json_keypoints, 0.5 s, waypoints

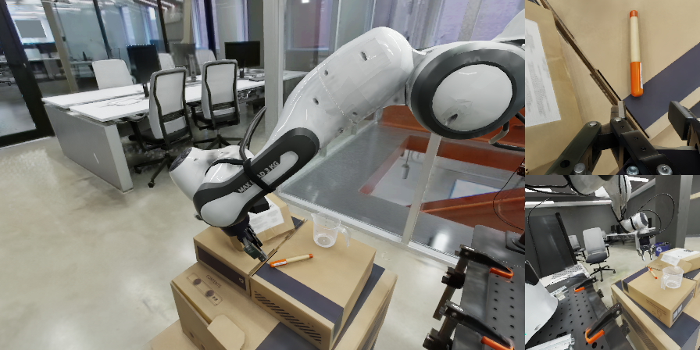R 633 130 73, -29 -40 -87, -81 59 0, 46. Camera 267 552 595, 57 -68 -46, -78 -63 -2
{"arm": {"points": [667.7, 177.7, 177.7, 659.5, 110.2, 73.4, 606.1, 149.1, 73.4]}}

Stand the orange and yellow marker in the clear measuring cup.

{"arm": {"points": [666.2, 177.7, 176.1, 658.1, 109.9, 72.1, 604.1, 148.0, 72.5]}}
